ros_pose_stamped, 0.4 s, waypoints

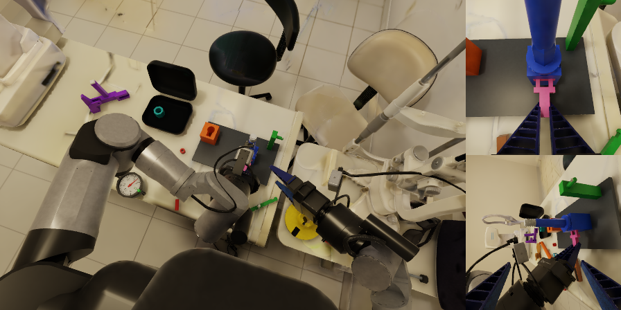R 347 -63 173, 53 79 -32, -7 -34 -94, 102. L 372 30 48, 64 -3 -76, -4 -100 0, 14. Camera 163 0 786, 32 10 -94, 31 -95 0
right_pose: {position: {x: 0.3470, y: -0.0625, z: 0.1726}, orientation: {x: -0.791, y: 0.186, z: -0.207, w: 0.545}}
right_gripper: {position: 0.1024}
left_pose: {position: {x: 0.3722, y: 0.0295, z: 0.0481}, orientation: {x: 0.939, y: -0.020, z: 0.343, w: 0.008}}
left_gripper: {position: 0.0139}

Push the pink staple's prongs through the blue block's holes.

right_pose: {position: {x: 0.3471, y: -0.0626, z: 0.1726}, orientation: {x: -0.790, y: 0.187, z: -0.207, w: 0.545}}
right_gripper: {position: 0.1033}
left_pose: {position: {x: 0.3849, y: 0.0284, z: 0.0483}, orientation: {x: 0.940, y: -0.019, z: 0.340, w: 0.004}}
left_gripper: {position: 0.0000}
